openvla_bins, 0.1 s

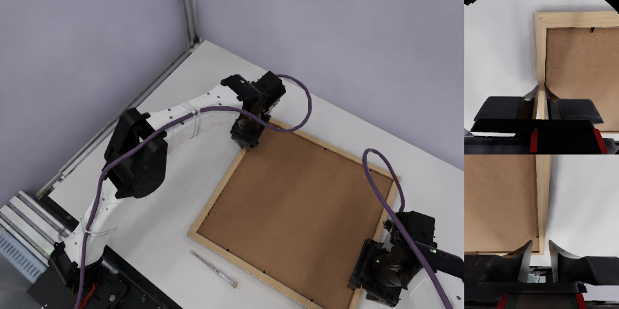R 286 293 657, 4 40 91, 86 45 -24, 39. L 41 -27 832, 13 23 96, 87 44 -23, 15. Camera 756, 0 -45 -89

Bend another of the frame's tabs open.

128 129 129 128 128 128 117 128 128 128 127 128 128 0
